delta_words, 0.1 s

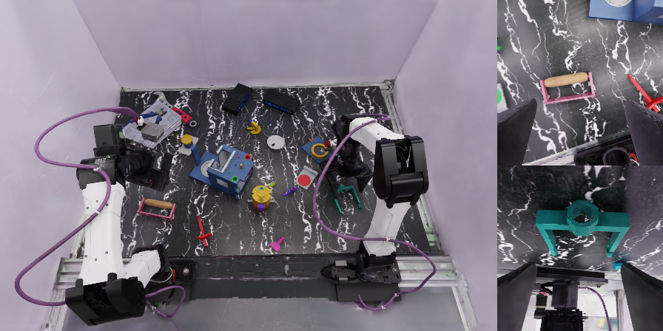R 310 909 425, 5 96 -29, 97 2 24, 85. L -278 742 402, 21 80 56, 93 1 -36, 86. Camera 962, -1 87 50, 100 1 0

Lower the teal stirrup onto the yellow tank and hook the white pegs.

R right 3 down 1 near 6 tipnear 2 tipright 2 open 1 L left 7 down 9 away 6 tipaway 2 ccw 4 tipright 1 open 1
